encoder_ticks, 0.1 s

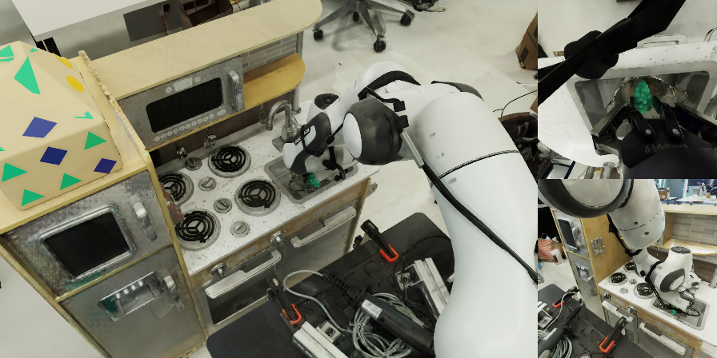R joints -15 73 0 -80 1 161 -16, 669 -180 -12, 12 -4 -99, 0 100 -4, 41. Camera 13 347 1006, 54 -31 -78, -50 -87 0
1879,2884,2045,1140,2055,3880,1871,41

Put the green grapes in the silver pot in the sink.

1879,2937,2044,1207,2057,3875,1874,1
